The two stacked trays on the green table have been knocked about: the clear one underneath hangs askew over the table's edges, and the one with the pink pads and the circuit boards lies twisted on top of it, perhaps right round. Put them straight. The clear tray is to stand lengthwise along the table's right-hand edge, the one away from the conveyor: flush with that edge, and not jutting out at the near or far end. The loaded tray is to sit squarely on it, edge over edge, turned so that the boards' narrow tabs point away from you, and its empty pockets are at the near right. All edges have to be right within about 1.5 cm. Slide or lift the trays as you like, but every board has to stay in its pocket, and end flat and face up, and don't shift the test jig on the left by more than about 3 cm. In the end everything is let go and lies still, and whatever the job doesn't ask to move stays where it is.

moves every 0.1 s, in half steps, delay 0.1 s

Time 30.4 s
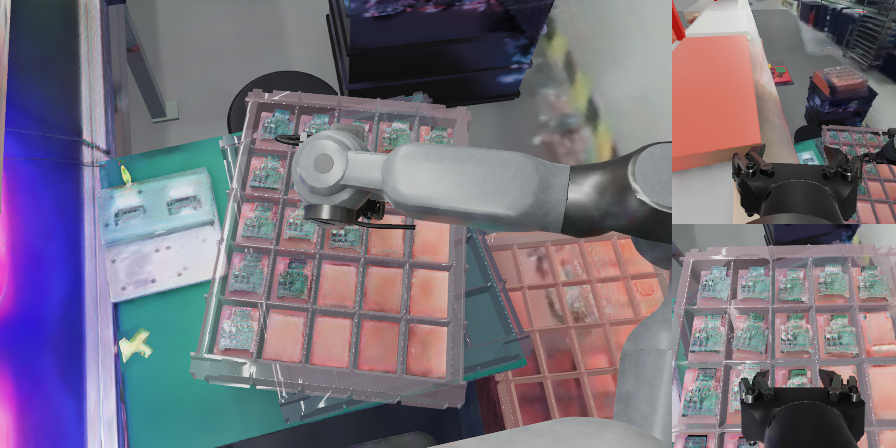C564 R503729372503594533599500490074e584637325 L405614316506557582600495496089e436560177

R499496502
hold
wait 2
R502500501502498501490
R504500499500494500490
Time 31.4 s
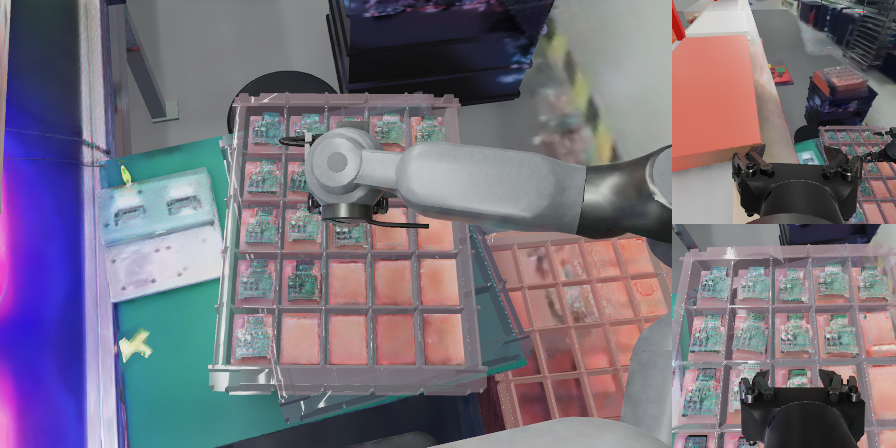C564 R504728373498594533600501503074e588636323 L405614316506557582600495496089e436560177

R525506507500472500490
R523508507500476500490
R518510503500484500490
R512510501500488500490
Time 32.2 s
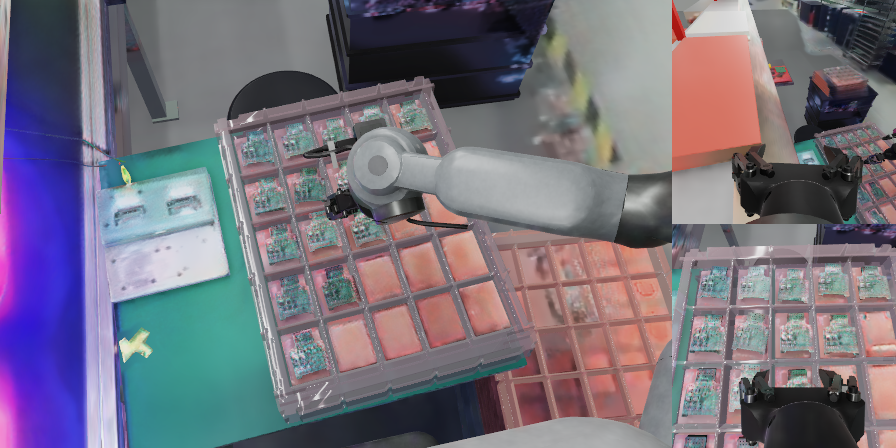C564 R508732374490594532596501527074e597636320 L405614316506557582600495496089e436560177

R502512499
R501508498
R501506498
R501506498
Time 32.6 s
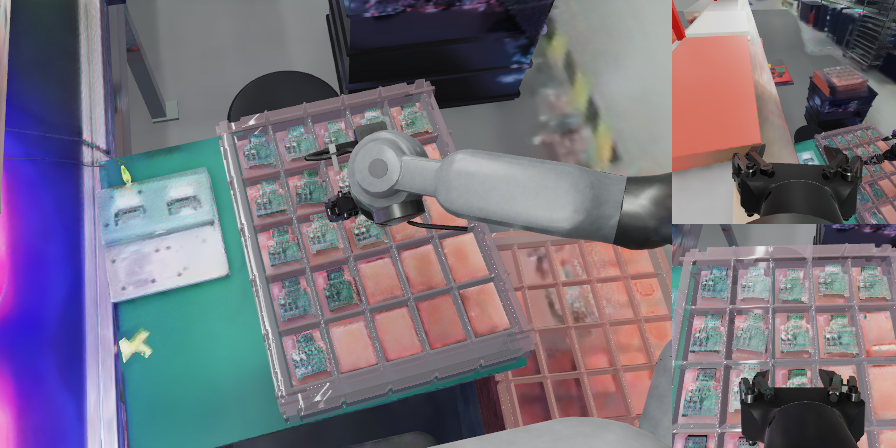C564 R508733374490594532596501527074e597637320 L405614316506557582600495496089e436560177

R501506498
R501506498
R501506498
R501504498
R501504498
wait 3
R501502498500500500516
R501502498500500500516
R501488498500500500513
R502474499
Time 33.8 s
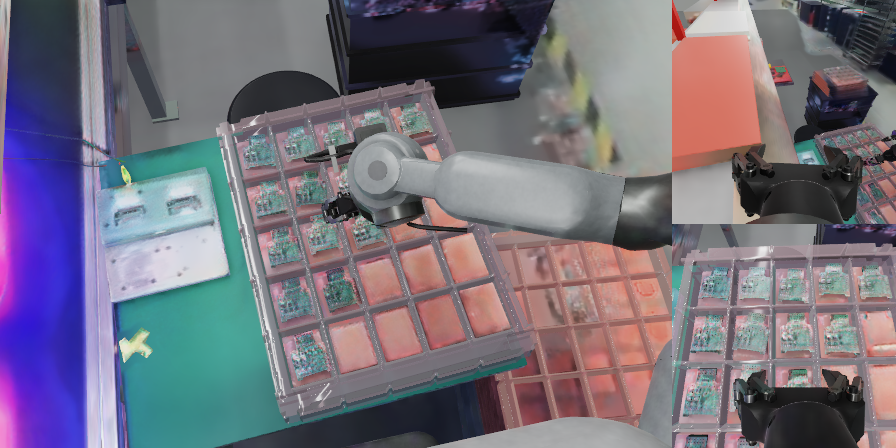C564 R508733374490594532596501527088e597636320 L405614316506557582600495496089e436560177

R504440499
R507412498
R523396484
R541396466e551442467
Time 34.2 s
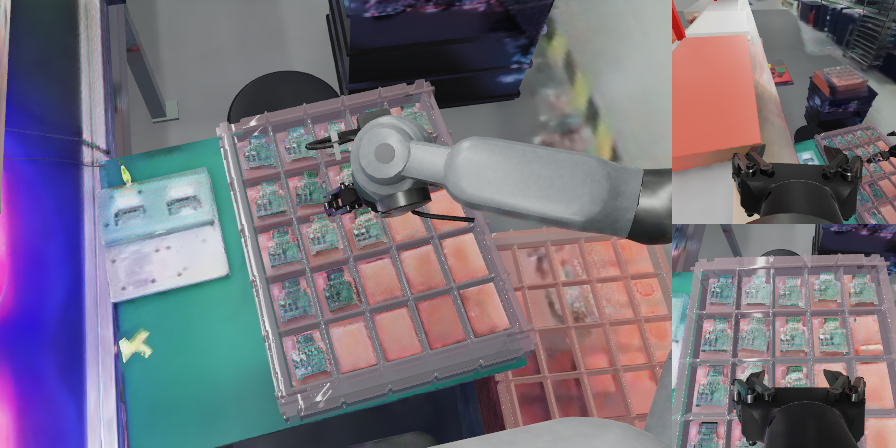C564 R510722372491595531596501527088e600632318 L405614316506557582600495496089e436560177

R546414463e552448463
R546430469
R534456476
R523470486
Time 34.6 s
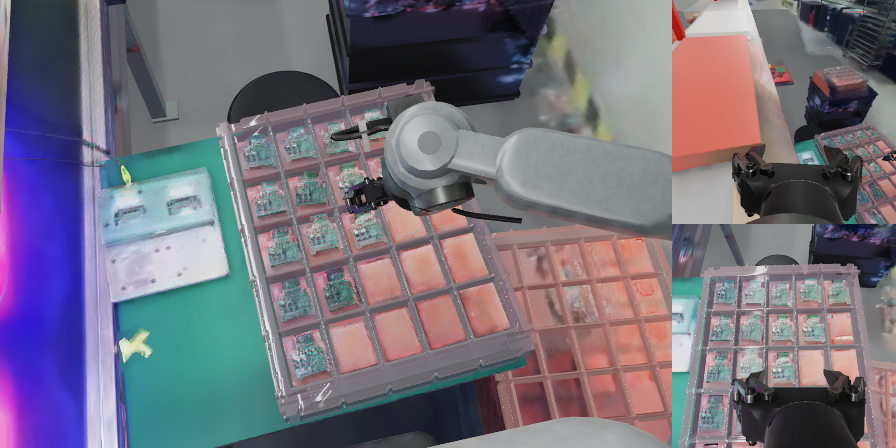C564 R518706365490594532596501527088e609624312 L405614316506557582600495496089e436560177

R510484494
R502490499e501484496
R501496498e498486499
R500496500
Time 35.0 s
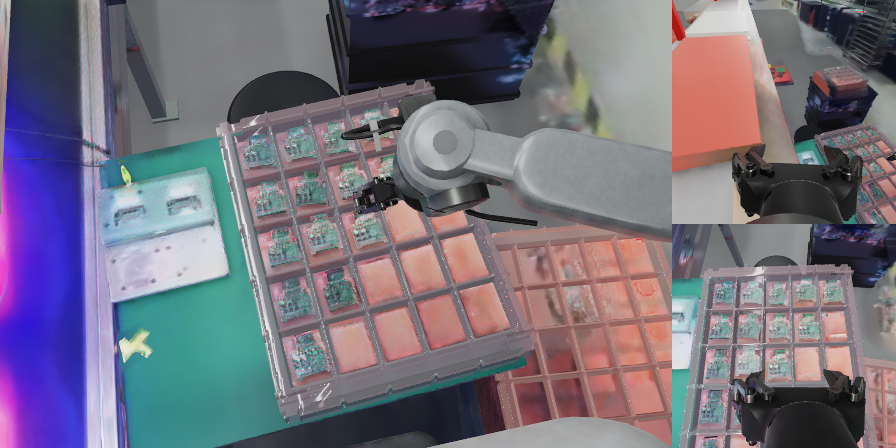C564 R520705364490594532596501526088e611622310 L405614316506557582600495496089e436560177

hold
hold
hold
hold
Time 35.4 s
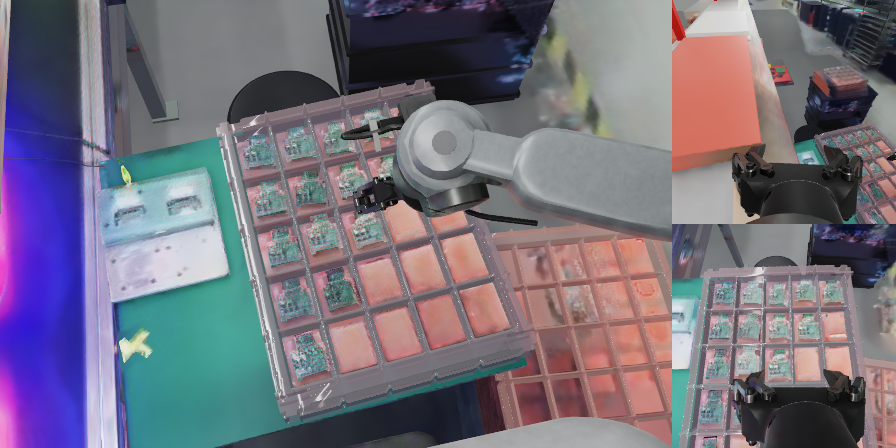C564 R519705364490594532596501526088e611622310 L405614316506557582600495496089e436560177

hold
hold
hold
hold
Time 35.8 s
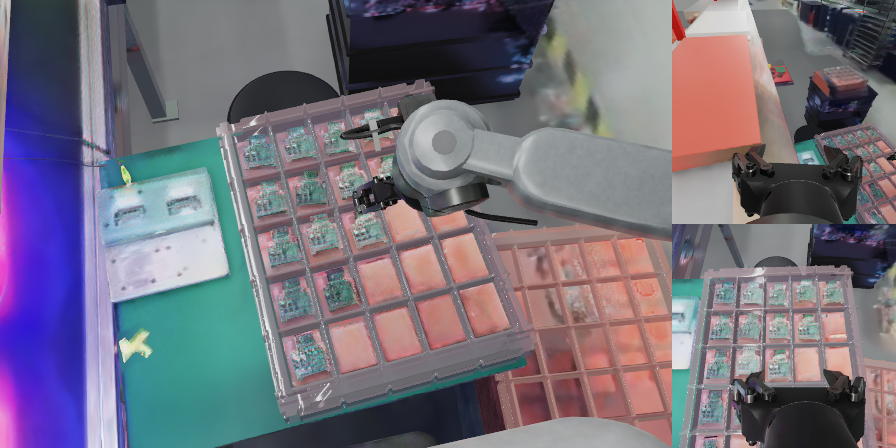C564 R519704364490594532596501526088e610621310 L405614316506557582600495496089e436560177

hold
hold
hold
hold
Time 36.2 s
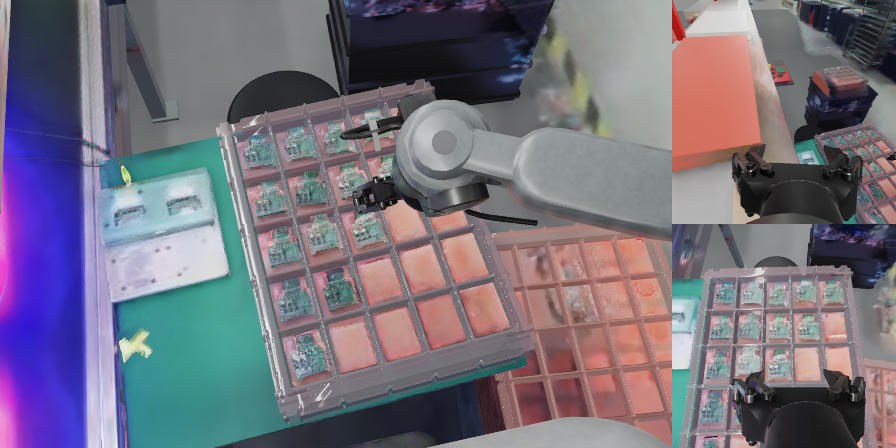C564 R519704364490594532596501527088e610621310 L405614316506557582600495496089e436560177

done
